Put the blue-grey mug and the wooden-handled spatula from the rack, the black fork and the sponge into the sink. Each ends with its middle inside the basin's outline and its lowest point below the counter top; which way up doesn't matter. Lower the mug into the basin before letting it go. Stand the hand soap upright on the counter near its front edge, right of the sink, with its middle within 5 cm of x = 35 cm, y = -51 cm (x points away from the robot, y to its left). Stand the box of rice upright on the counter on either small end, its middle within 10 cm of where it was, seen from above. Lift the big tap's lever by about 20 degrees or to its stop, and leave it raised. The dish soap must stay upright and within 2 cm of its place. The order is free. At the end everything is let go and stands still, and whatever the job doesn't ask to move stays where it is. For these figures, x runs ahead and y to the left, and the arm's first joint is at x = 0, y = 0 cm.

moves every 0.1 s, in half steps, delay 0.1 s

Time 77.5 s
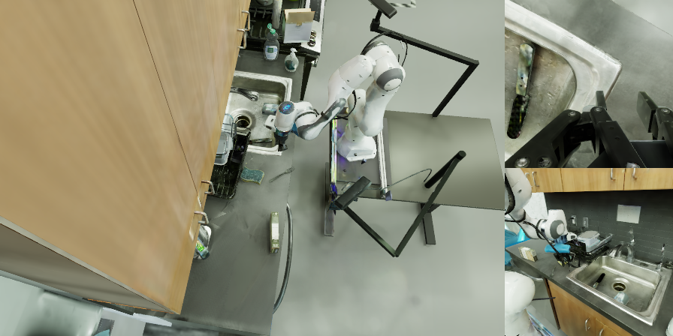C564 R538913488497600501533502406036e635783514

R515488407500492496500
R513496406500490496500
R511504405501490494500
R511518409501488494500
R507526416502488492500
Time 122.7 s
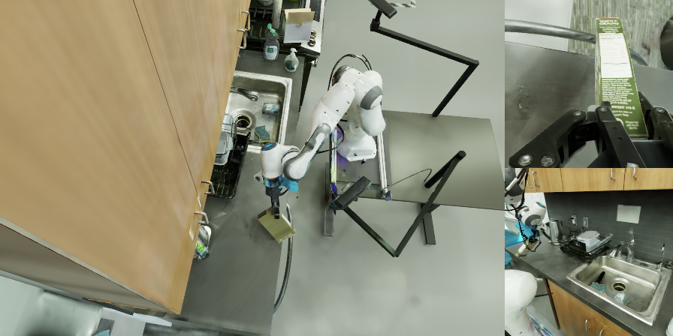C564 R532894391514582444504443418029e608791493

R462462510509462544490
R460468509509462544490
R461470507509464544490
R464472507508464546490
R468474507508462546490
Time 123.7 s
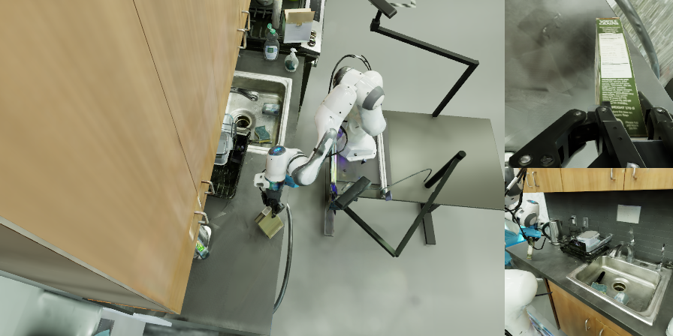C564 R525897393495589455568470433029e610791492

R485478505508462546490
R487478506507466543490
R489478507507470539490
R489480507506474534490
R490480506505478531490
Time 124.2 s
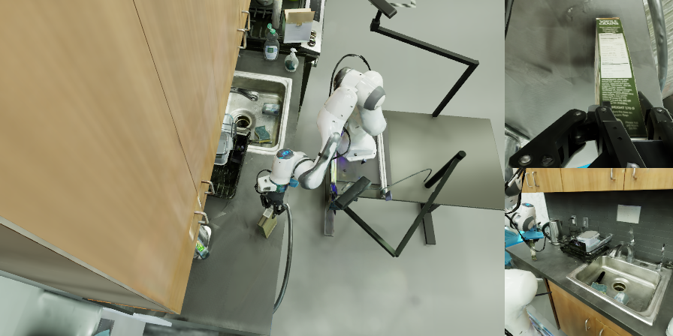C564 R525900393486589457584488447029e610791491

R488474505503486523490
R489476503502490517490
R489480503501492514490
R486480504502494513490
R486478504501498510490
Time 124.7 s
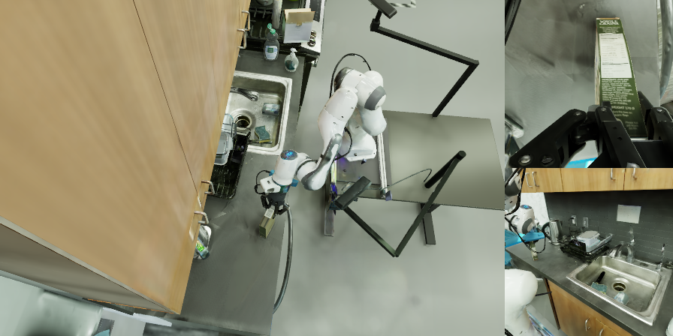C564 R525901393482589457589496455029e610791491

R486478504501498510490
R486478504499500509490
R486478504500500507490
R486478504500500507490
R489478503500500507490
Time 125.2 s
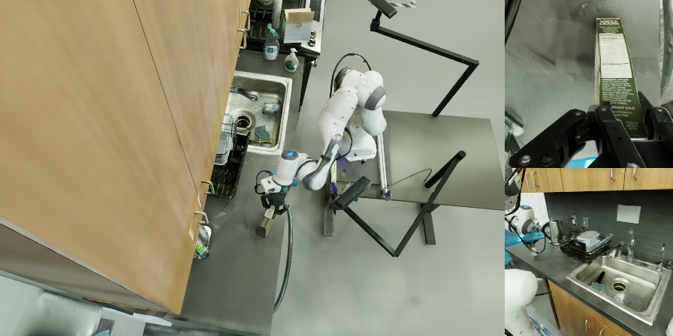C564 R525901393481588457589497455029e611791491

R490478501
R496482500
R500486500
R503492499
hold
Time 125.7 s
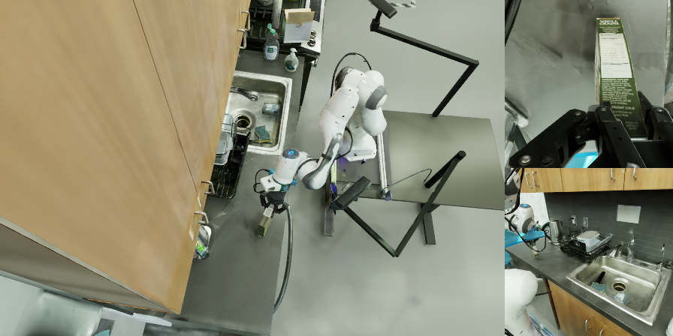C564 R523898393478588457590500456029e611790492

R502502501
R502504501
hold
hold
hold
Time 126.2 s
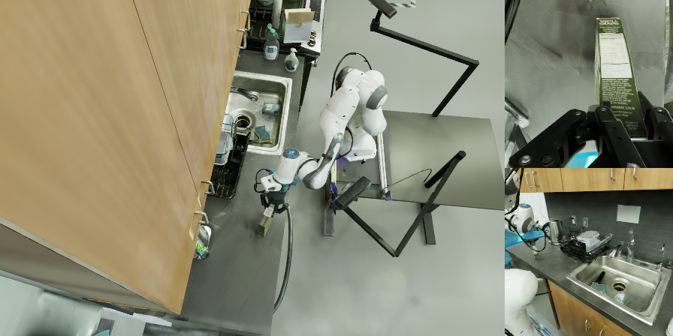C564 R523898394478588457589500455029e612790492

hold
R500508500
R500514500
R500512500
R498514496
R496516495
R494516494
R494518494
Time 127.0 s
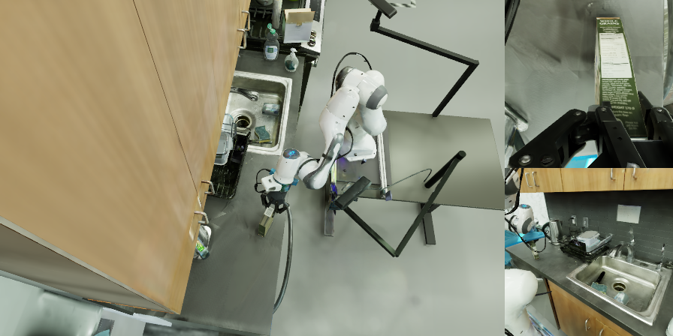C564 R524900394479588458589500455029e612790492

R492516493
R492514491
R492512491497498501540
R492510491497498501540
R492508491497498501540
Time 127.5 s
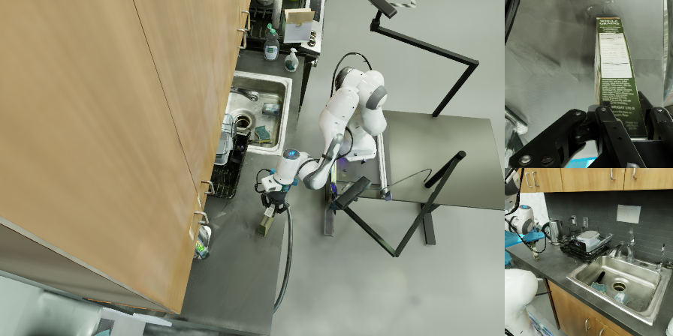C564 R524901395479588458589500455037e611790492

R492510491497498501538
R493510492497498501528
R495510493498498499518
R495508493498498499508
R496504495
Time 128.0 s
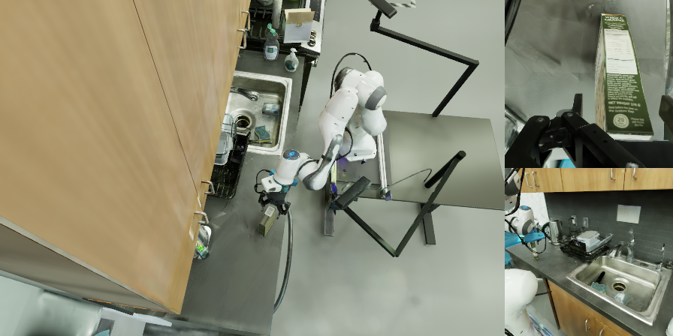C564 R524902394479588457590500455075e611791491

R495500497
hold
hold
hold
hold
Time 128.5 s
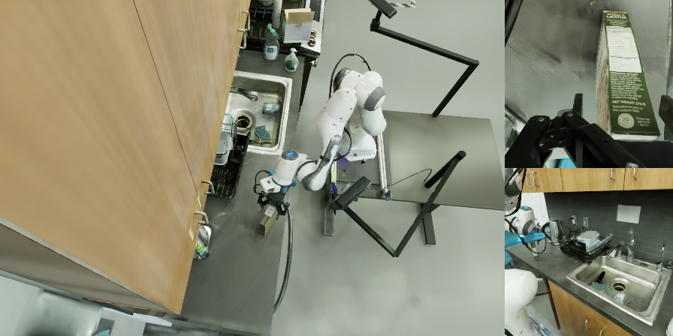C564 R523902393479588457590500456075e610791491

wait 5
R507480511
R513460521
R518434533
R527416546
R533414551503500499515
R536420553503500499515
R538436550503500499513
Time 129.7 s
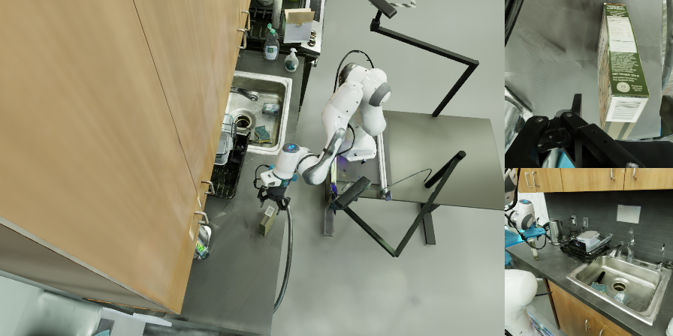C564 R523891396479587456590499456082e616788495

R534450545
R530464540
R524474535
R520484530
R515492525
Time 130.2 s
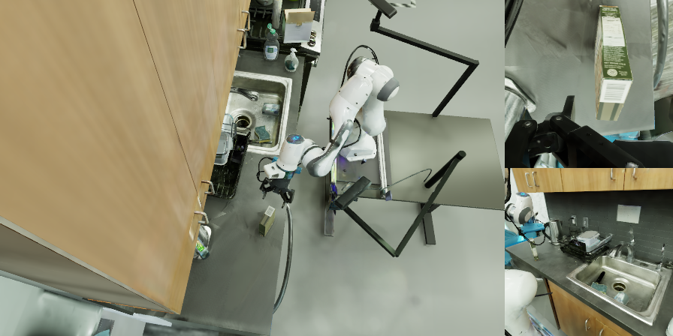C564 R526882400479587456590499456089e623785499

R515496522
R514498520
R512498519
R512496519
R511496518
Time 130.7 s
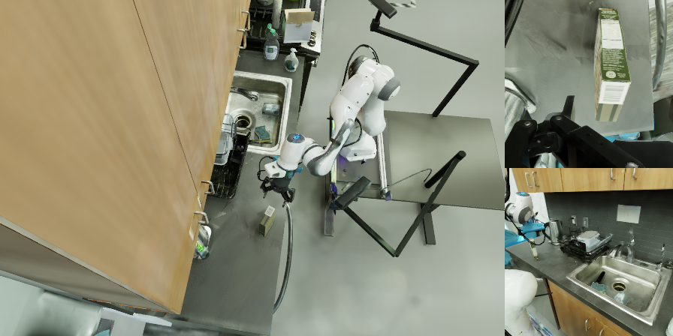C564 R527882401479587456590499456089e625785500

R506496513
R505496507
hold
hold
R499502497
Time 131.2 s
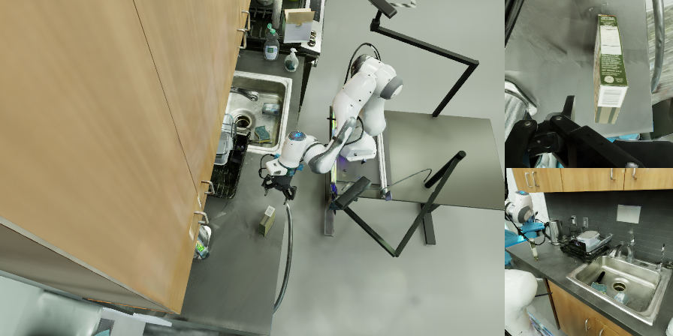C564 R528881404479588457590500455089e627784501

R498502496
R498502496
R498502496
R498502496
R498502496
R499502495
R499502495
R499502495
R499502495
R498502496
R498502496
R498500496
R498498496
R497498498
R495498497
R497498498
R497498498
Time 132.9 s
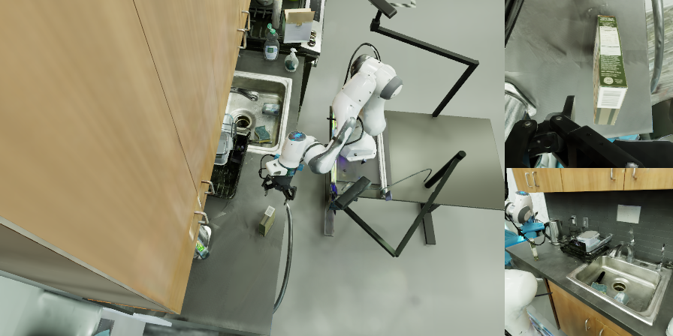C564 R528882404479588457590499456089e627785501

hold
hold
hold
hold
hold
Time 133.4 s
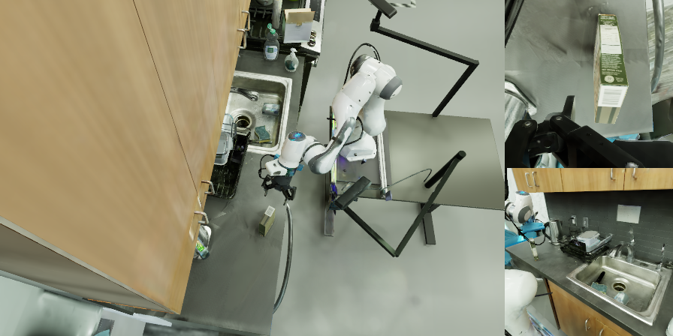C564 R528881403479588457590499456089e626785501

hold
hold
hold
hold
hold
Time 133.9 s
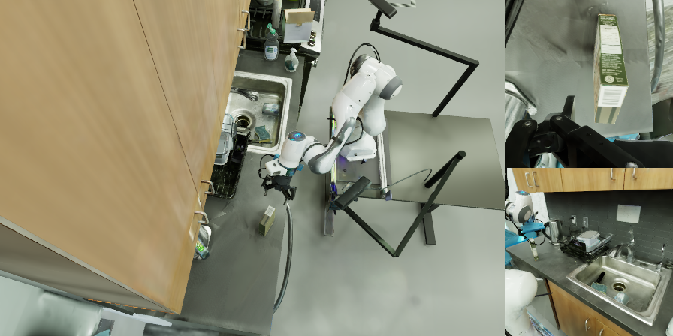C564 R528881403479588457590499456089e626785501

done
